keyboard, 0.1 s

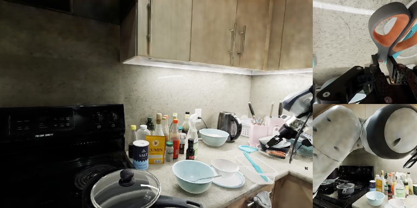R 617 326 816, -51 79 34, -71 -17 -68, 20. Camera 442, 0 11 99, 100 -3 0

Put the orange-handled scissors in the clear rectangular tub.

> a11 r13 s10 k2 e2 l1 x20
